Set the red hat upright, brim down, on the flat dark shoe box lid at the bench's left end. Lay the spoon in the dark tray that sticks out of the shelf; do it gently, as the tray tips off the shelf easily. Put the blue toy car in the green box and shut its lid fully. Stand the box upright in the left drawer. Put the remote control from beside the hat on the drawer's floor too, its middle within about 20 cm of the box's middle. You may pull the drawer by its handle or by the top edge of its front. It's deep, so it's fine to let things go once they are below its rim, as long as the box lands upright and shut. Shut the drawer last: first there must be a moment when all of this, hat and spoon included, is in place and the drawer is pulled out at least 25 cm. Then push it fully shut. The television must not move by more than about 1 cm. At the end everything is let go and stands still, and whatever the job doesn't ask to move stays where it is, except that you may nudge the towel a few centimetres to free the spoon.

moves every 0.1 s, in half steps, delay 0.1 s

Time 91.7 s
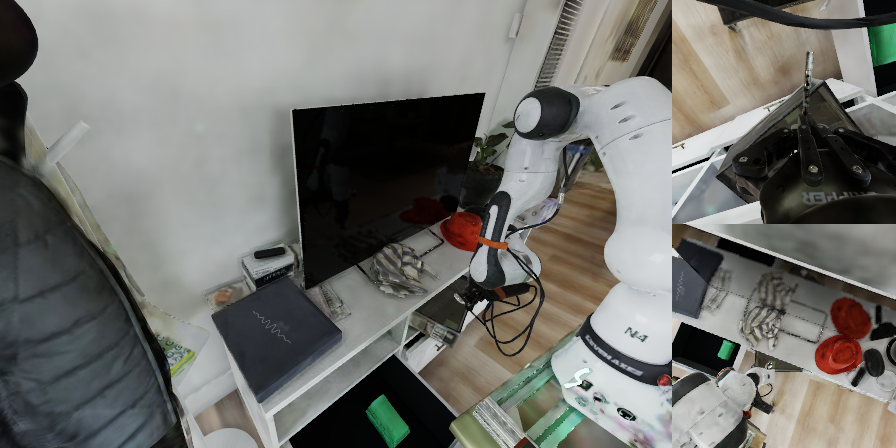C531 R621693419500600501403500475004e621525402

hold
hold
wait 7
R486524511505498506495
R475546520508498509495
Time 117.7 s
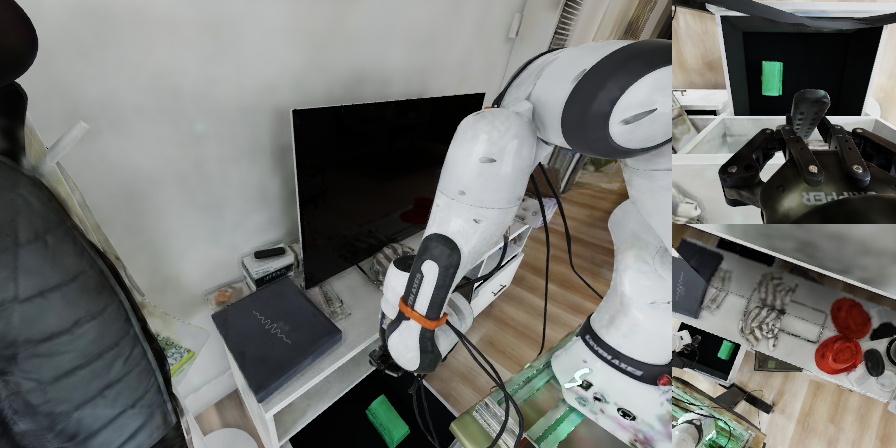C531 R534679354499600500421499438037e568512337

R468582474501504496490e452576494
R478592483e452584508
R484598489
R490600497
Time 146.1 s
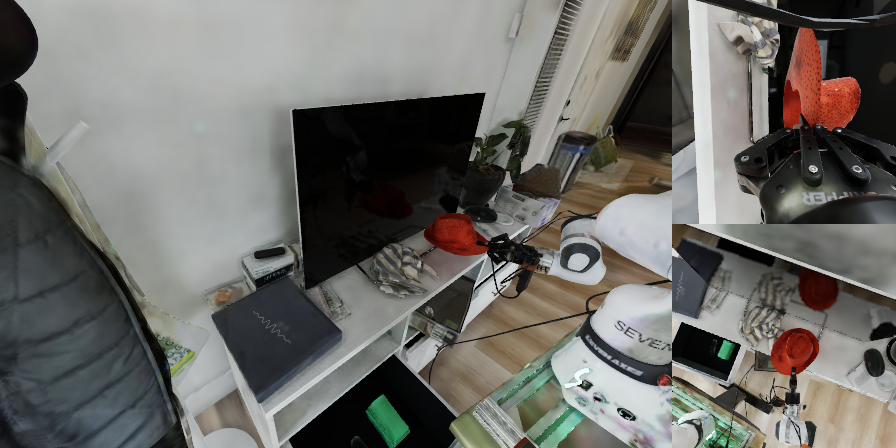C531 R633650461416506555497400506000e705544365

R416476437502472492500
R418478438502472492500
R420478439502472492500
R420482439502472492500
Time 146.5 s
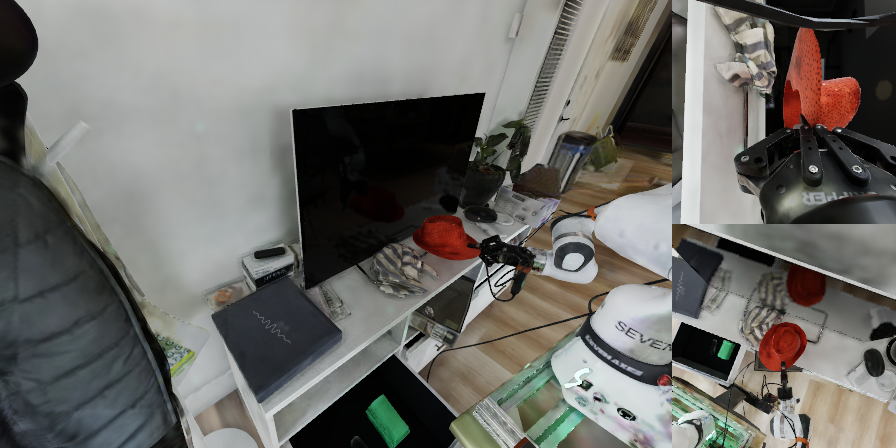C531 R621648453411505545497400505000e704541367

R420484439503474490500
R420486440503474490500
R420488440503474490500
R422492441503476490500
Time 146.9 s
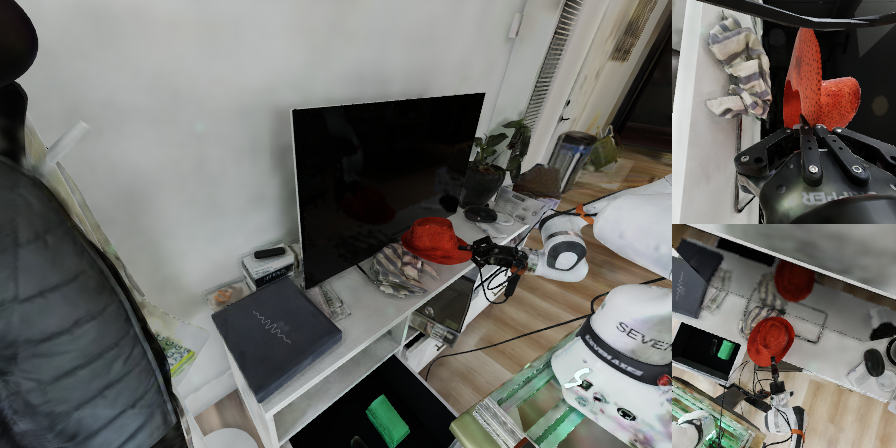C531 R608645445407504536498400504000e701539370

R421494443503476489500
R421496443503476489500e466470536
R420498445503476489500
R420500445503478489500
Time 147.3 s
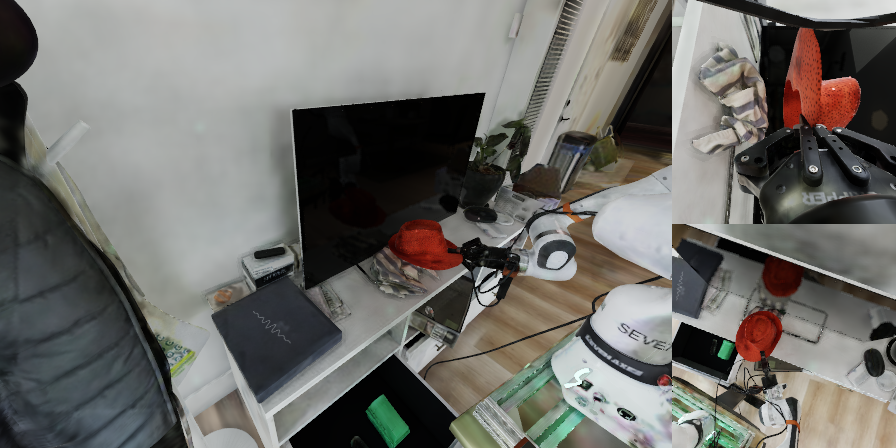C531 R596643438404503527498400504000e699538373

R419500449503478489500
R419500451503480490500
R420502453503482490500
R420504455505484491500
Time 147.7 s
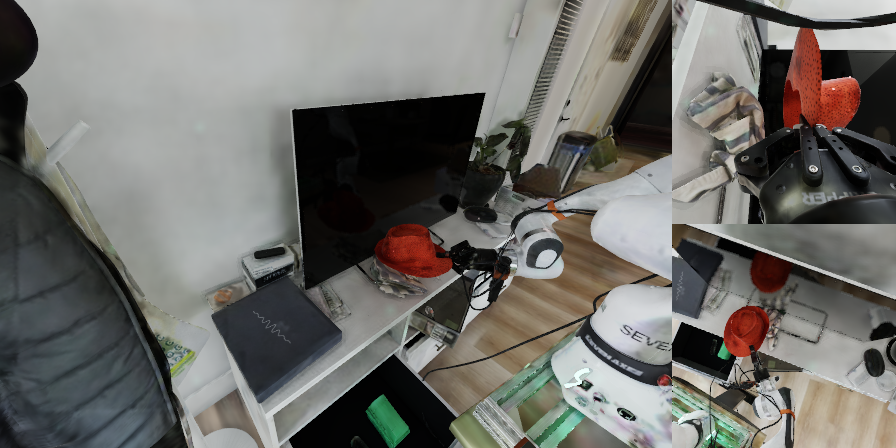C531 R583642430402504517497400503000e696538377

R419506457504484493500
R416508458504486493500
R414510460504486495500
R413512462504486495500
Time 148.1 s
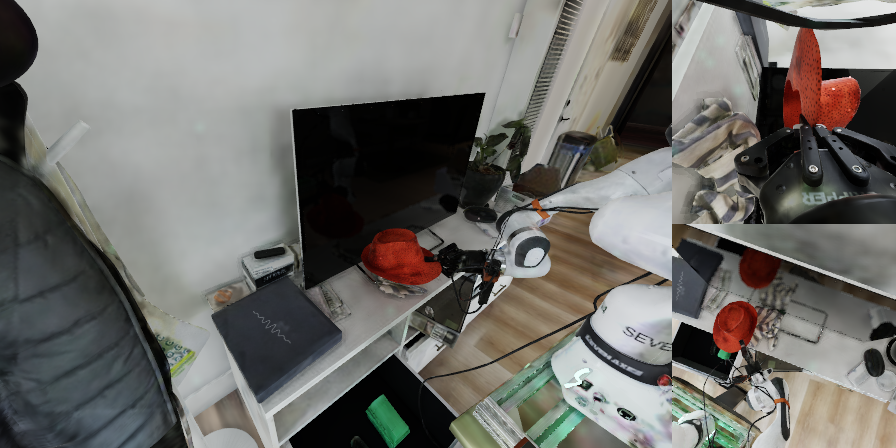C531 R571641422401505509495400502000e692539382

R411512463504488495500
R411512463504488495500
R410514465504488495500
R410514465504488495500
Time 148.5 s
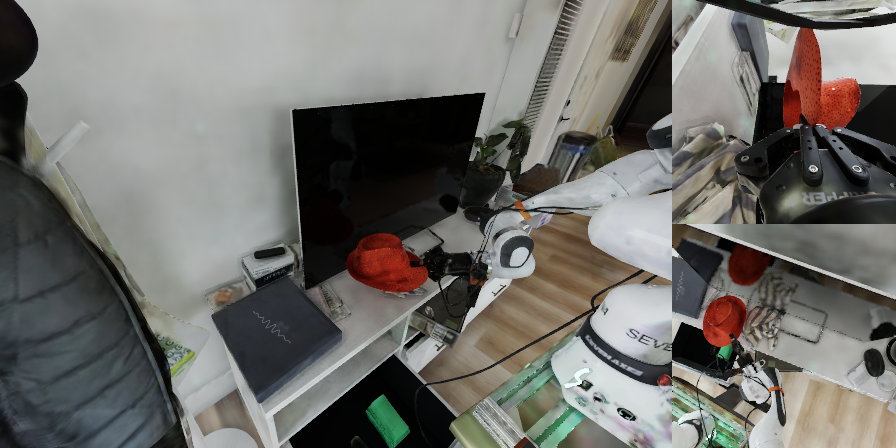C531 R558641416400505503495400502000e688542388

R410516465504490495500
R409518469504490495500
R409520471505492497500
R409520475505492497500
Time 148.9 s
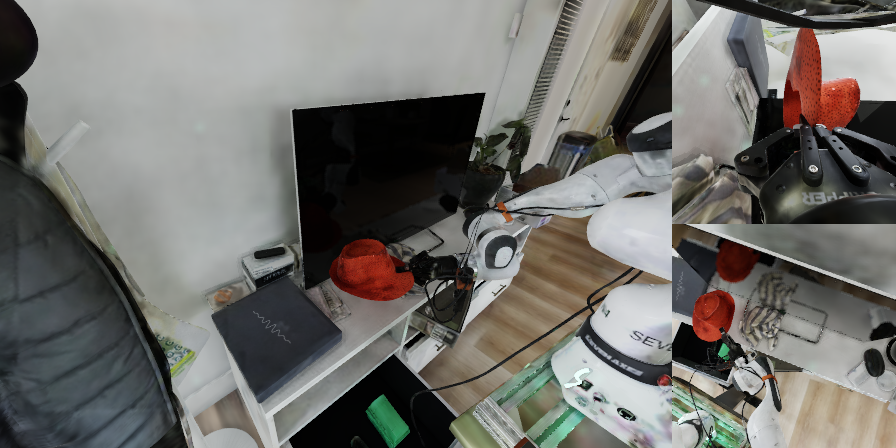C531 R545641409400506496494400502000e682547394

R407522476505492497500e443548545
R407524476503492497500
R405524476504492495500
R404524473504492495500
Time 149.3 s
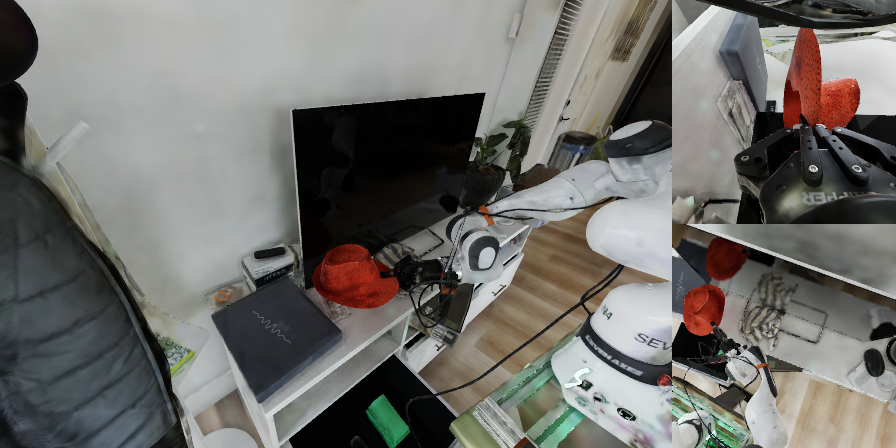C531 R532642403400505492495400501000e676553399

R404524473504492495500
R404524473505492497500
R406524474505492497500
R407526476503492497500e411528534
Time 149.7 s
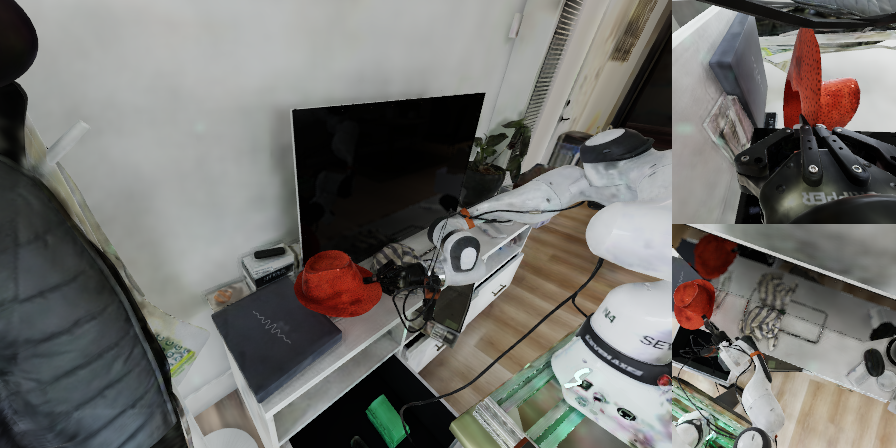C531 R519643397401505487495400501000e666559404

R429524485503494497500e423512527
R437524487504494495500
R445518490506496495500
R450516493505496497500
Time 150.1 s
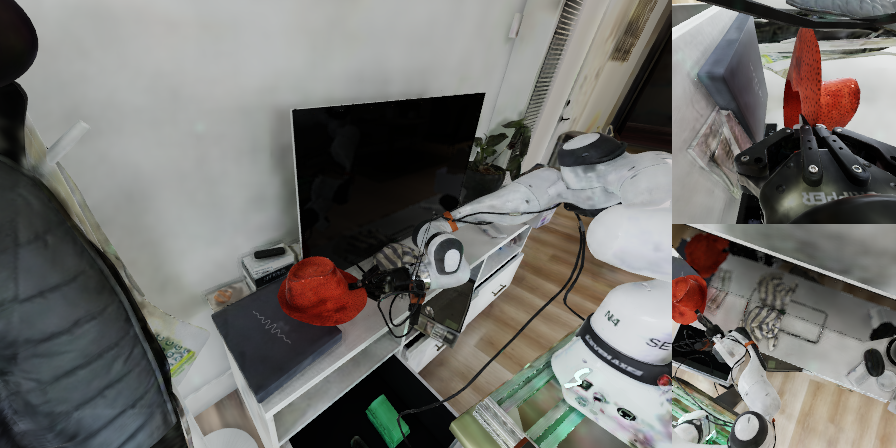C531 R509645393402506483494400501000e657562408

R456516493e442496514
R468516497e448490512
R470516497
R475514499
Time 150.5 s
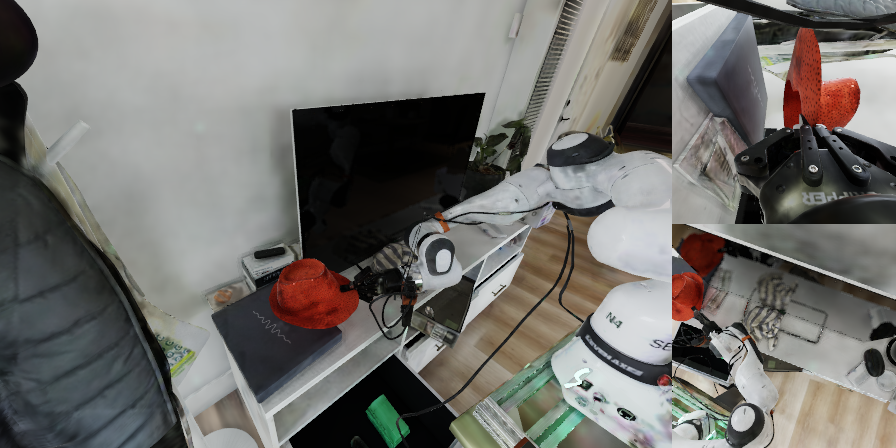C531 R503645391402506482494400501000e651563410

R477514499505498497500
R478512498505498497500e456482508
R476512497504496499500e454480507
R475512494504496499500
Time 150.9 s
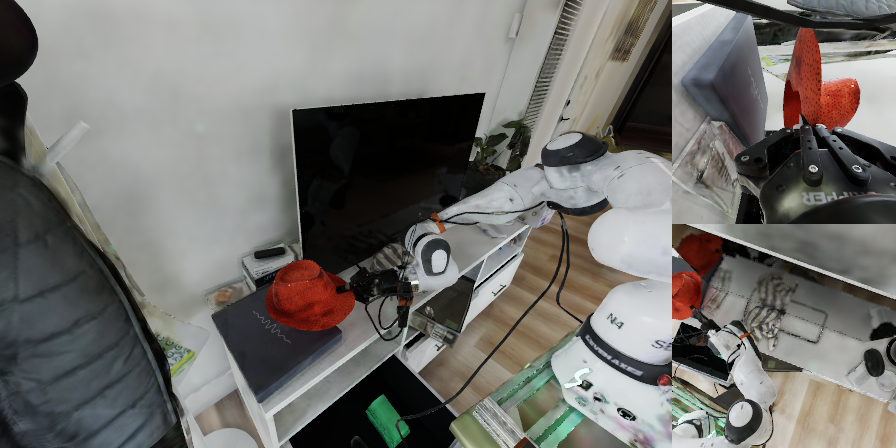C531 R500645391402506482494400501000e648563410

R482514497505496497500
R489514501505498497500
R494512505505498497500
R498512506505498497500e476476503
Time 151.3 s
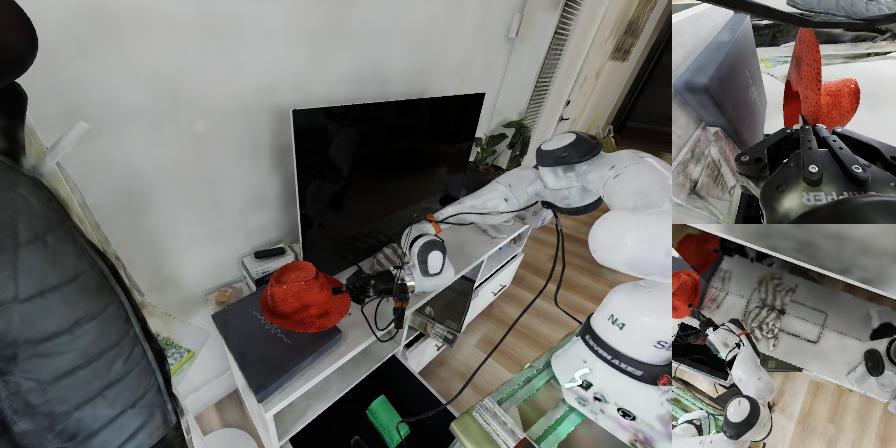C531 R498645389402505481494400501000e645563411

R499512504505498497500
R499512502505498497500
R499510502505498497500
R498506499505498497500
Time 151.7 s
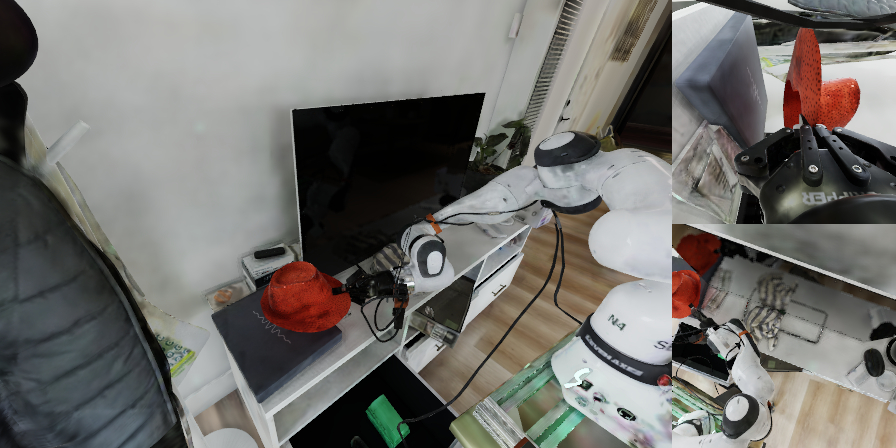C531 R498646390402506481494400501000e644562411

hold
hold
hold
hold
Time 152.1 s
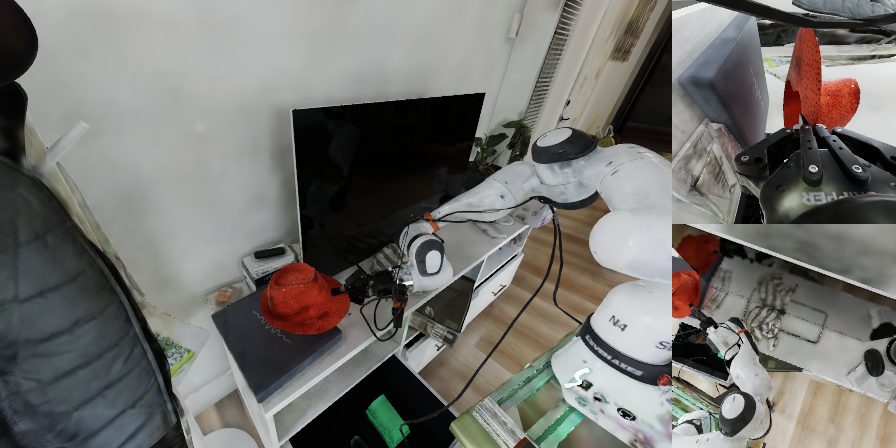C531 R497647390402507480493400498000e641560411

hold
hold
hold
hold
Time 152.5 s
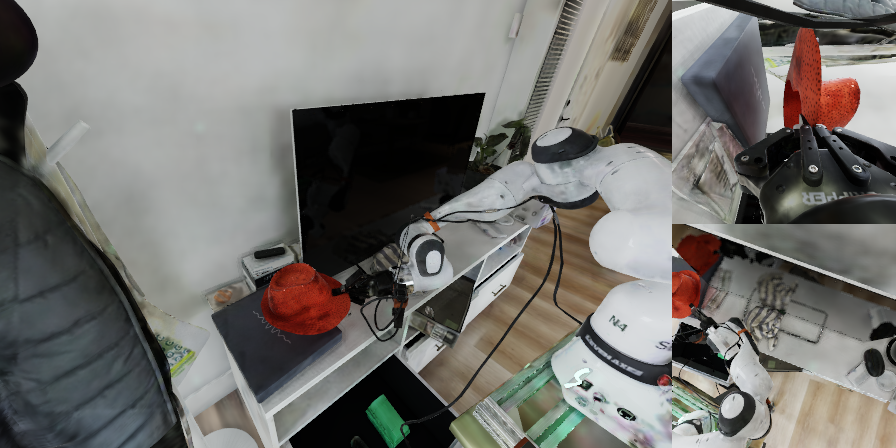C531 R498647390402508480493400498000e641560411

hold
R499522502
R499546502499500502500
R499570504
R493586504499498502500e458548502
R489570503e456538501
R485566500501496498500
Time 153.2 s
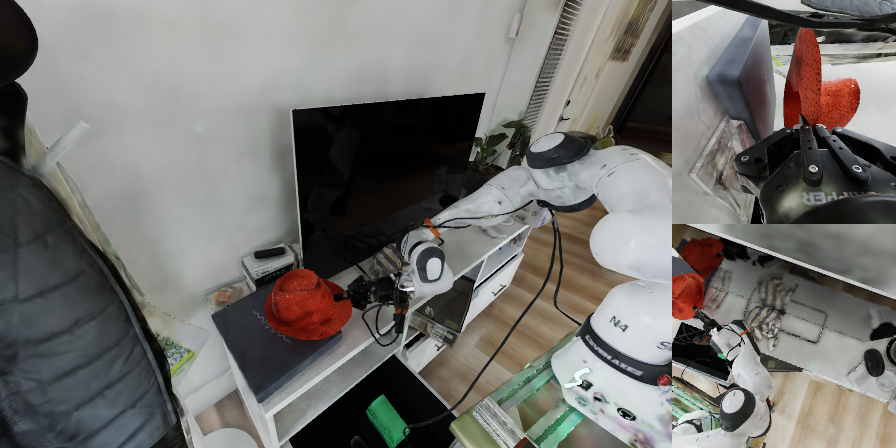C531 R499655391402507481493400499000e639562411

R484556499502494494500
R485544500502494494500
R489542501503496490500e460500501
R492542500502496488500e461496499
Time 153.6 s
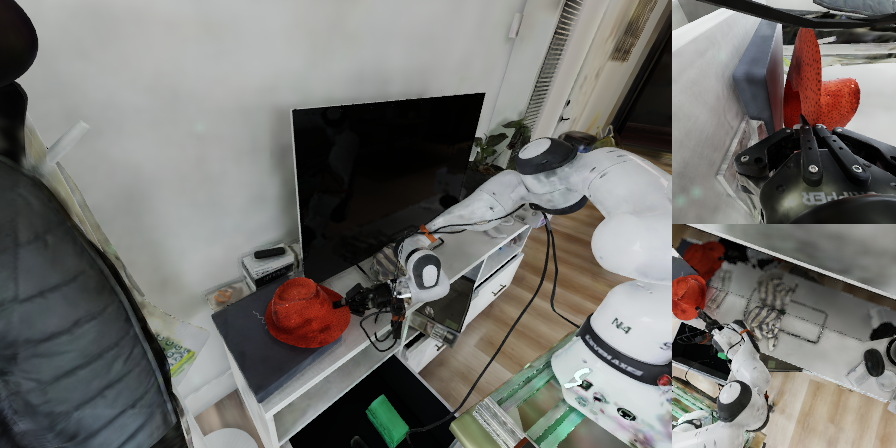C531 R498662391402510480491400498000e635565411

R494540498500498487500
R494532498502498488500
R496530499502496488500
R498530499502496486500
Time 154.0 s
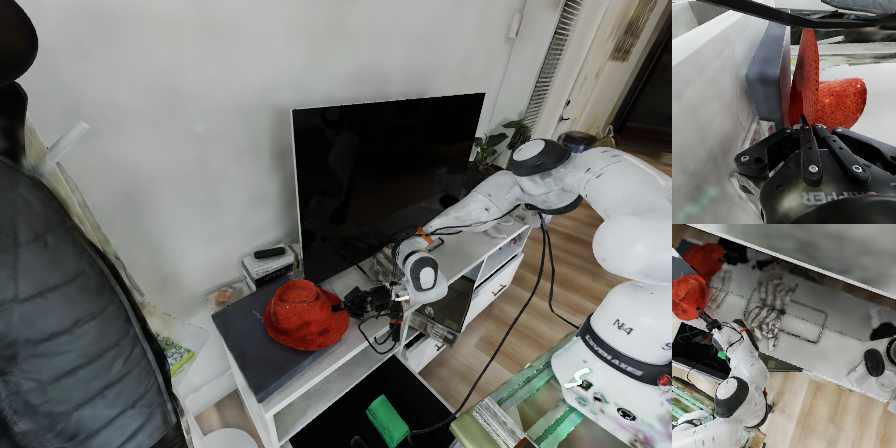C531 R498666391403512480488401498000e631565411

R500534500503496484500e463480499
R498534499503496482500e461478499
R499530498505496485500
R499522498503496489500
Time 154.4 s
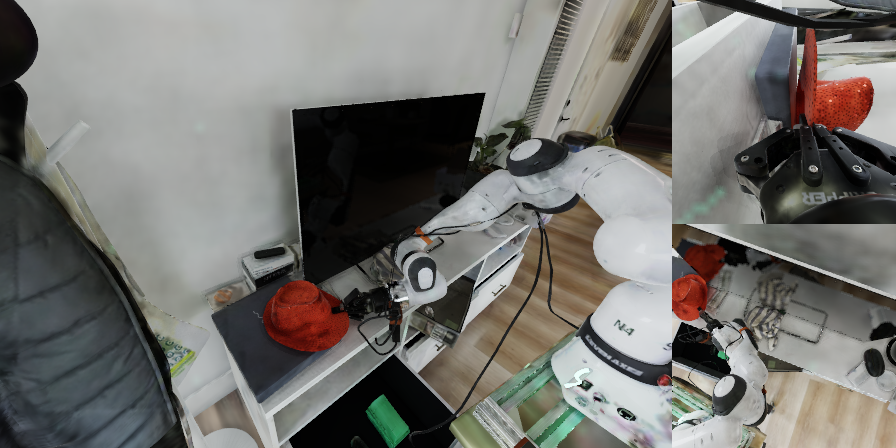C531 R498668391403516481484401497000e629564411

R501518498503496490500
R502516499503496490500
R502516499503496490500
R502516499502496492500
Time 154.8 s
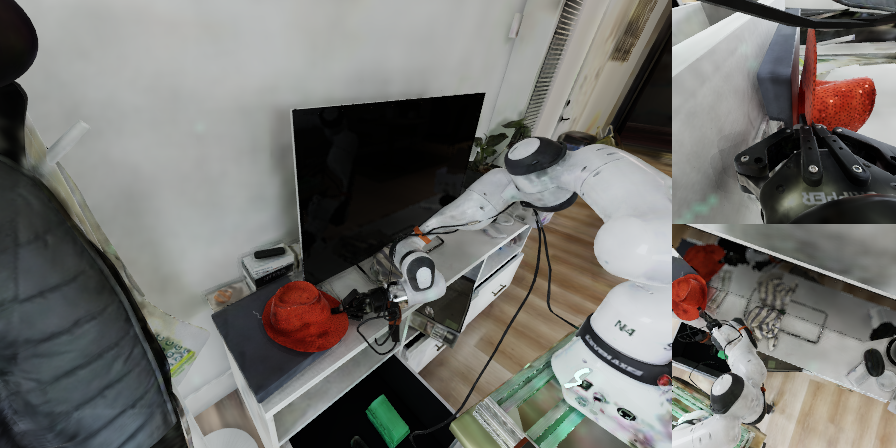C531 R497669391404517480483402497000e628564411

R501512498500498492500
R501510498
R501506498
hold
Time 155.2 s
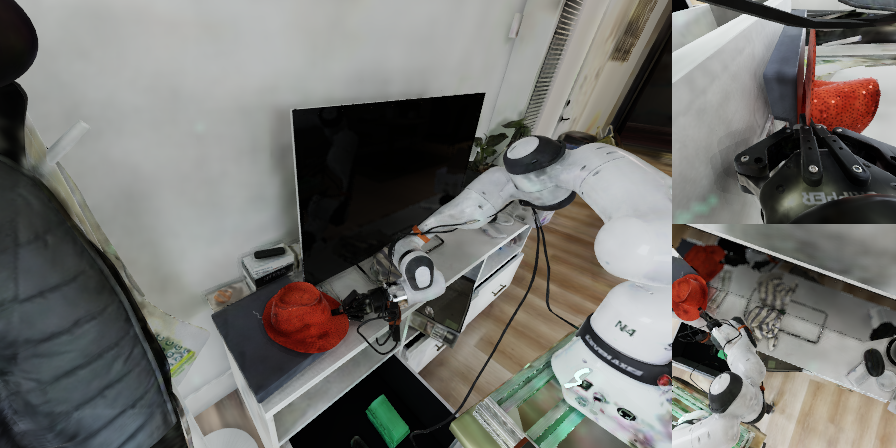C531 R497671391404521480480402495000e627563411

R501502498498500499536
R501502498498500499536
R501502498498500501533
R498498499498500501525
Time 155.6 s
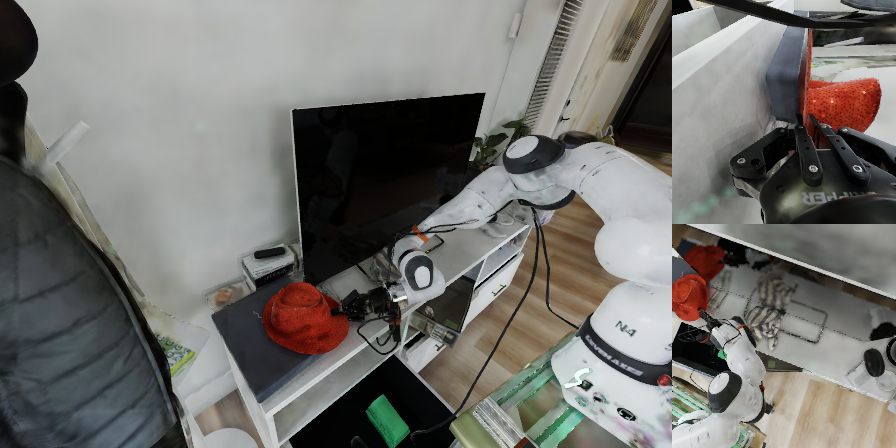C531 R498671391405522479479402495015e626562411

R498496501499500502516
R498496501499500502508
R498496501
R498496501
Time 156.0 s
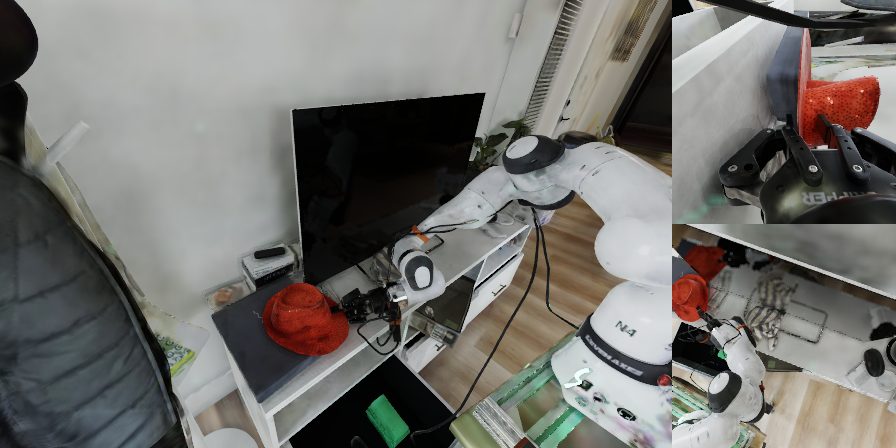C531 R498671391405522479479402496036e626562411

R498496499
R498496499
R498496499
R498496499
R498496499
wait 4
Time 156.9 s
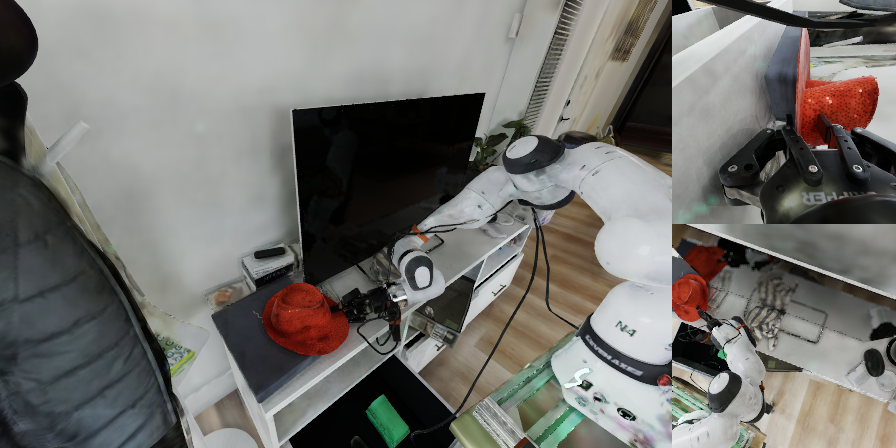C531 R497671391405521479479402496036e626562411

R520494504
R541490508
R561486512
R580482513
R588478493498490491464
R588474470496480484464
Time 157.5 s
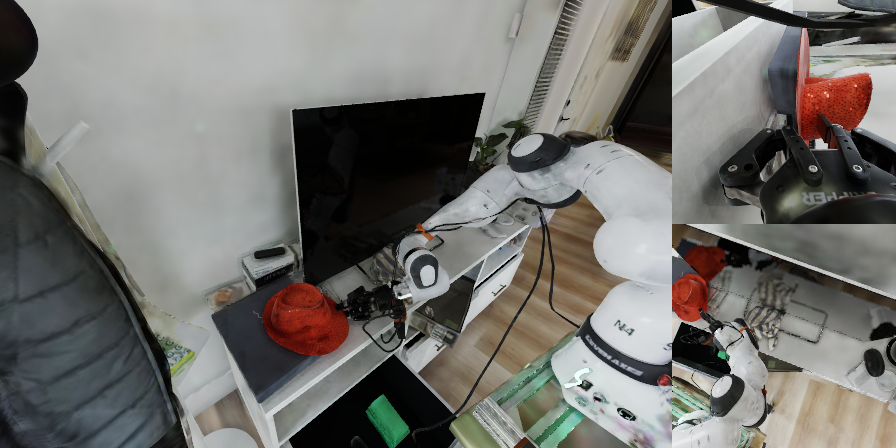C531 R503670393405521479479402496035e630560411

R572474442493470473466
R556476423494462465475
R546480409494456458485
R539486405496454457493
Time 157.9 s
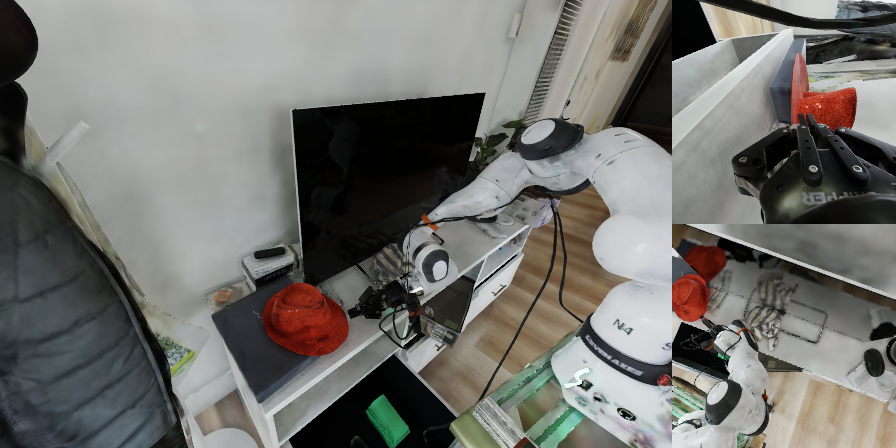C531 R511667387410528466472404497003e631551411

R539490405497454455500
R542492410497454453500
R545498413497456453500
R546500418498460451500
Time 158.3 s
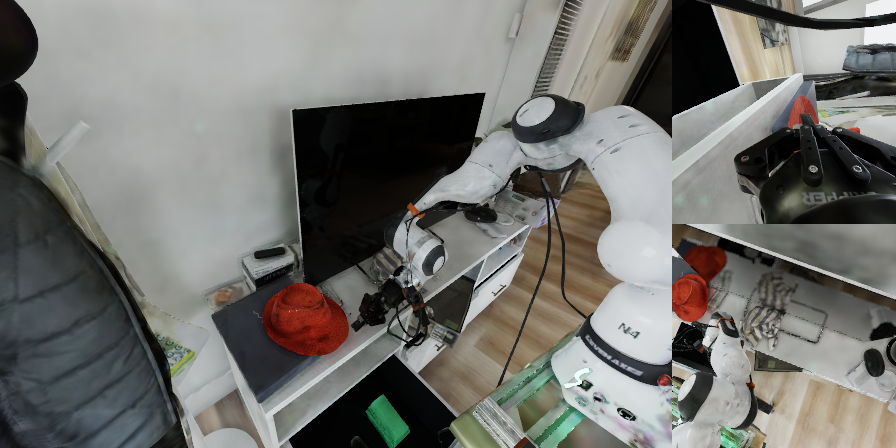C531 R513666373427541446455411493000e618537406

R544504415498464451500
R542508415498466451500
R538516413498472449500
R536524415500478450500
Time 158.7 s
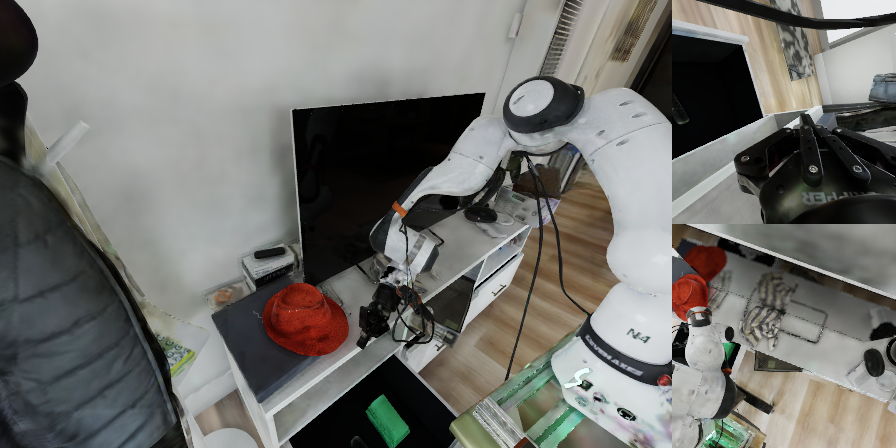C531 R517667359450554432438423485000e603528398

R530534419502486451500
R527542423504492451500
R523554432508500452500
R518564441512506453500
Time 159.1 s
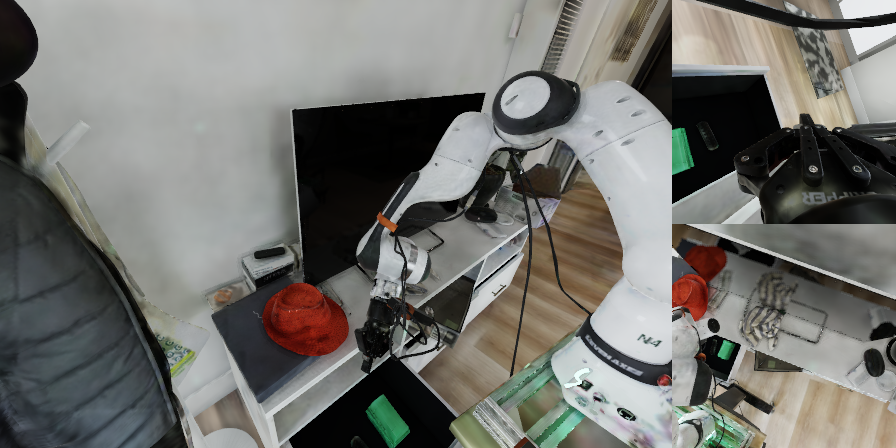C531 R519672345470563428423440480000e590525389

R510572447516512455500
R504578451517516457500
R500584452517518457500
R498590451516520459500
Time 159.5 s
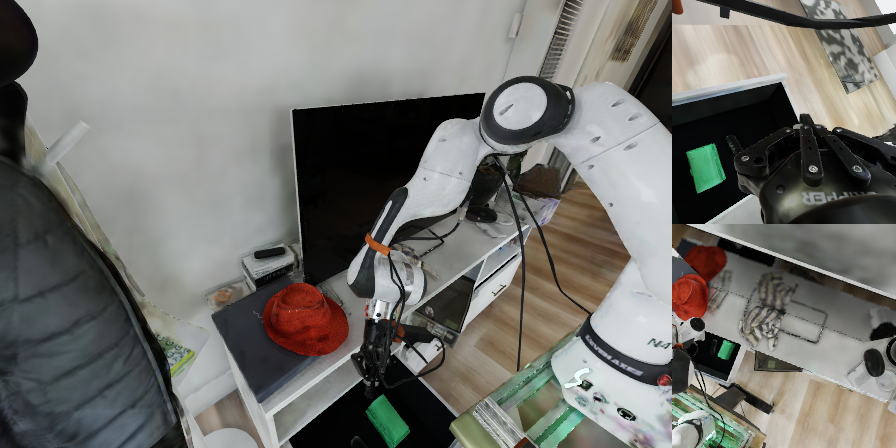C531 R521680335483572433410461481000e578526379

R500594452518520460500
R500594450520520462500
R505594449520520462500e430558421
R507592448521518465500
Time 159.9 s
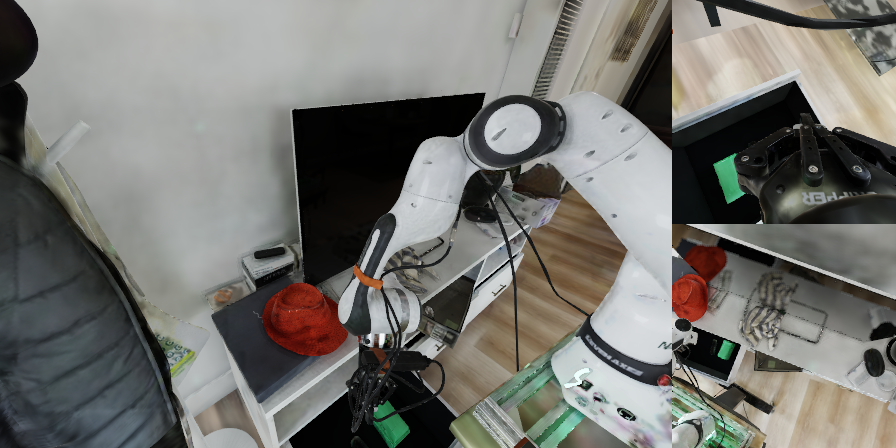C531 R521690325493580440403482487000e568531368

R511592449523516465500
R515592450525514466500
R519590449526514468500
R522588448526512468500
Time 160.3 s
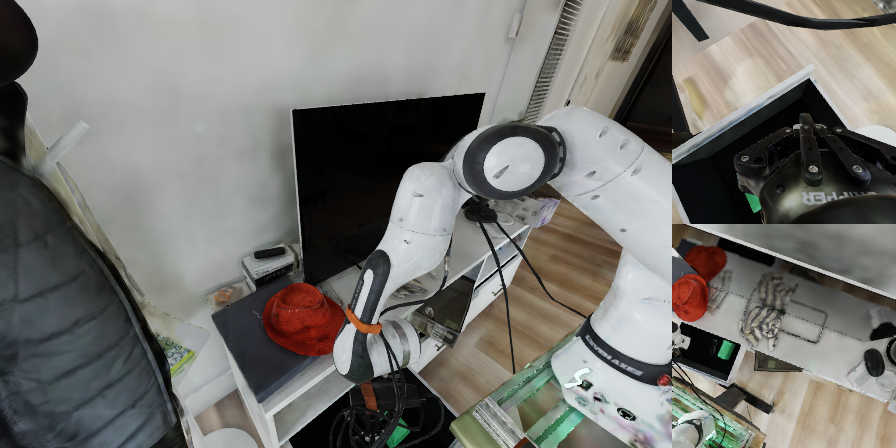C531 R523700315505585448400501493000e559538353

R526584447528510471500
R528584450529508473500
R532580449529506473500
R536578448528504475500
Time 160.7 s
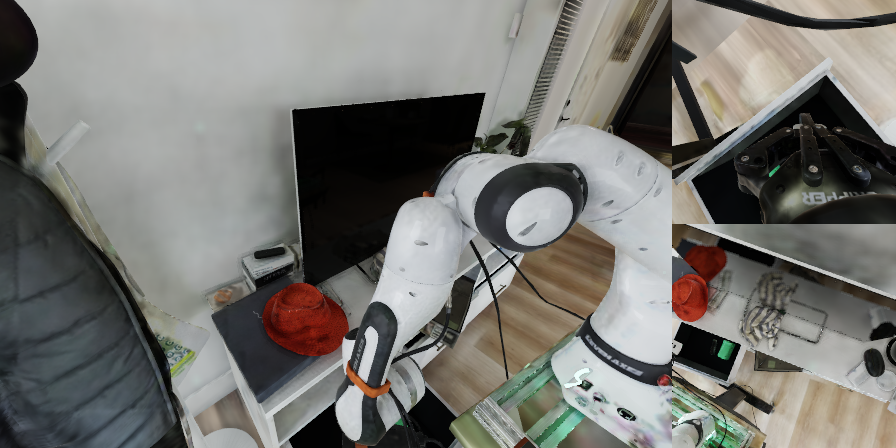C531 R527710305516590458401517500000e554544335

R541576447528504475500
R543574448528502475500
R545572449528502477500
R544572451528500477500
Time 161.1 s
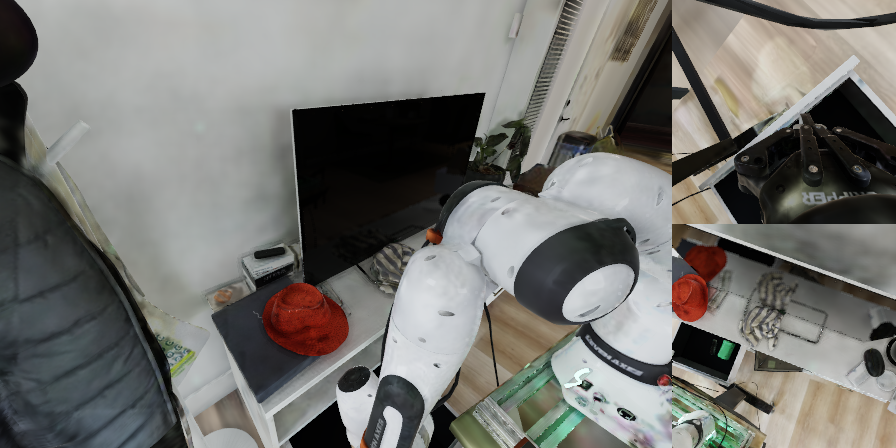C531 R533718295527592471405529505000e554550316

R540578456525500480500
R536582465522500482500
R524570482514500488500
R516572494509500492500e507574483
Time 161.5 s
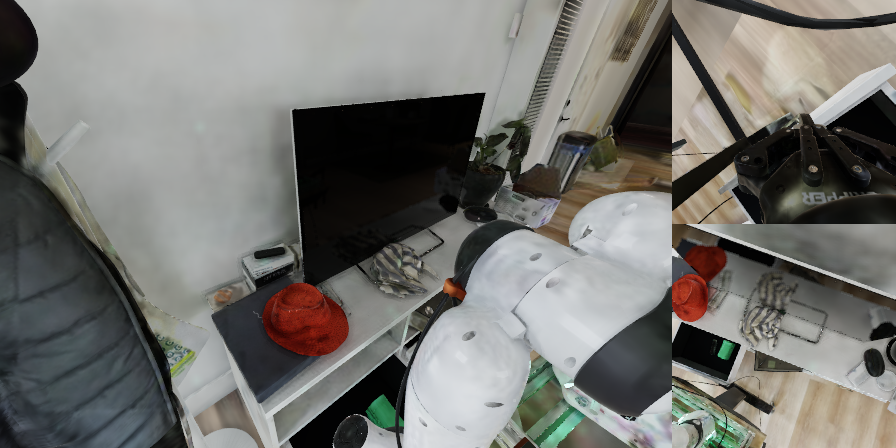C531 R539726285536592482408538509000e557558301

R510568503504500495500
R507564506
R508560502
R506546502
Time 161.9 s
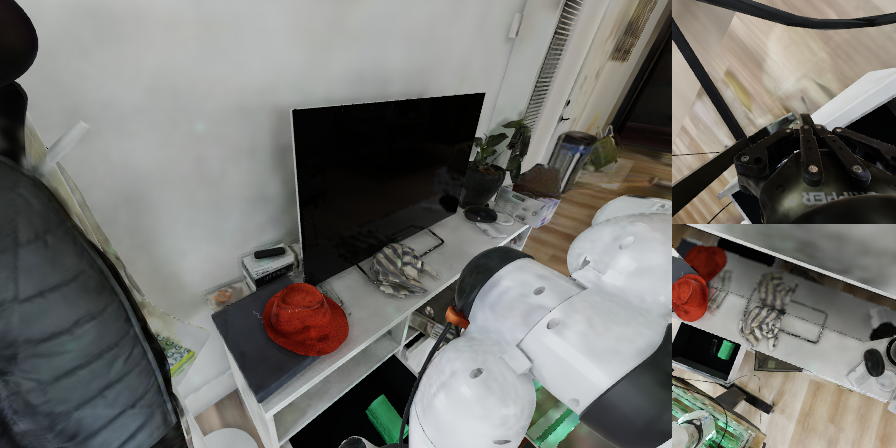C531 R541733284538591485409539510000e558565298

R506542500
R506536500
R509534498
R509536498
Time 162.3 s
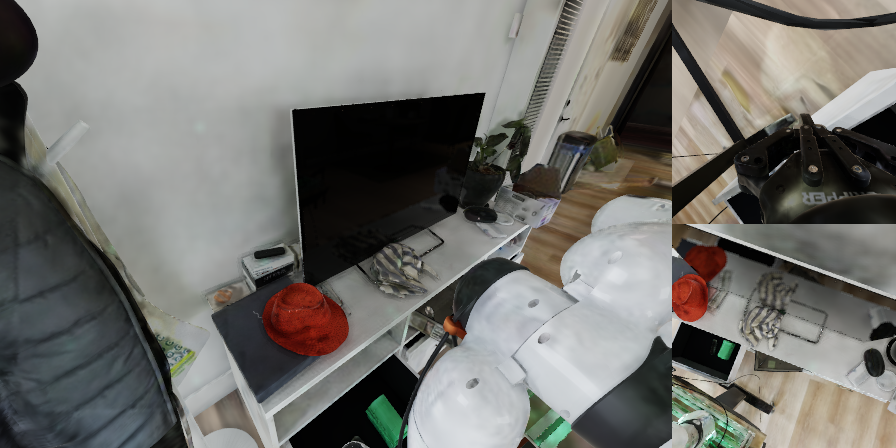C531 R541738284538591485409539510000e559570298

R511536497
R511536497
R511532497
R509526498
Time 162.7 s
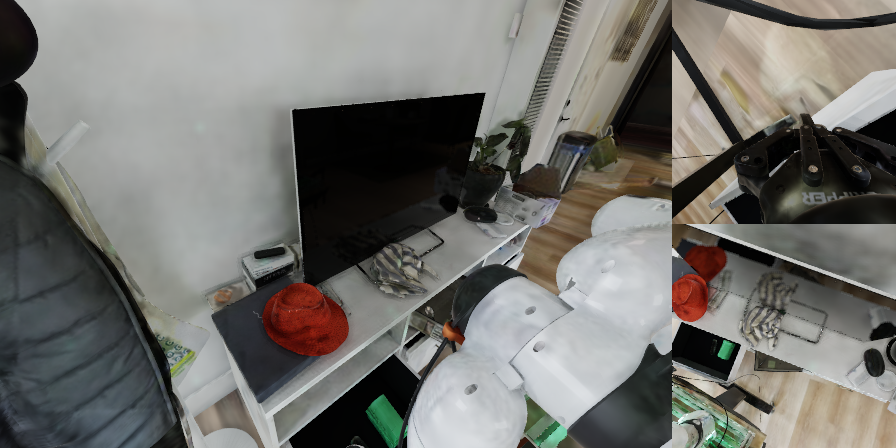C531 R541740283538591485409539510000e559572298

R508520500
R508516500
R508514500
R510514501
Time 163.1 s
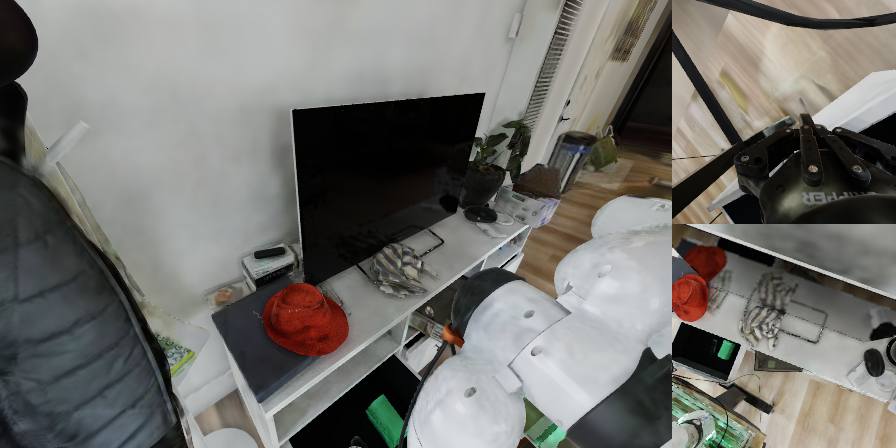C531 R541742283538591485409539510000e559574298

R508512502
R506510502
R502506501
hold
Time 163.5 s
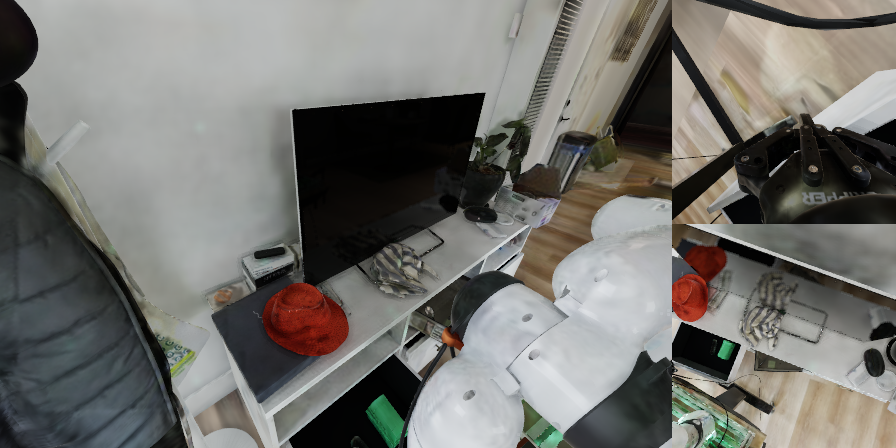C531 R542743284539591485409540510000e559575298

hold
R498496499
hold
hold
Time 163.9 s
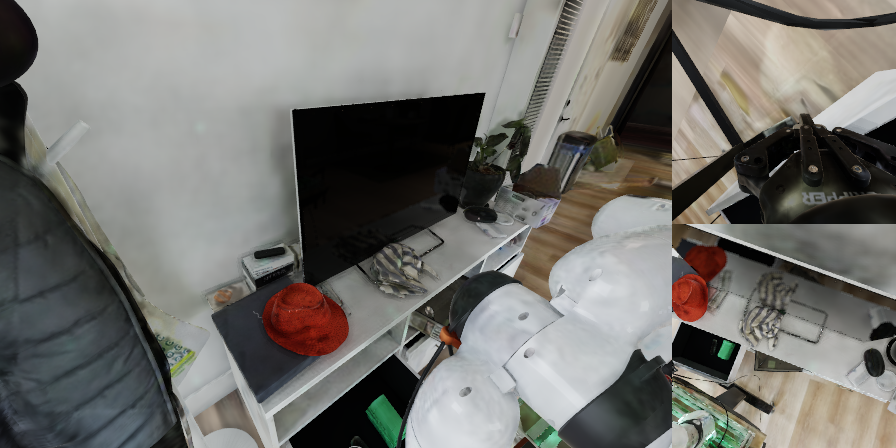C531 R542744283539591484409540510000e559576299

R502496499
hold
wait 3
R495496511
R487496521
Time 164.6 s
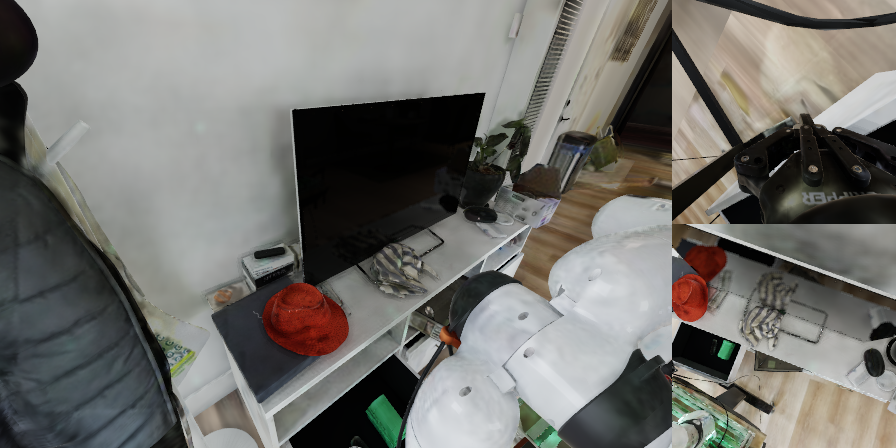C531 R542744283539591484409540510000e559576299

R479496529
R473496536
R463496547503500505500
R453498559505500510500
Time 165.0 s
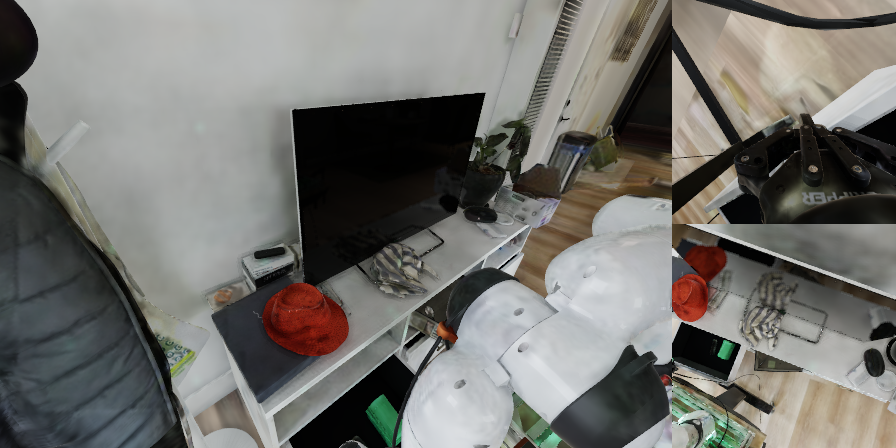C531 R541743285539591483409541510000e559576301

R437500577506498521500
R424502592508498529500
R417502603511498534500
R418500607510500536500
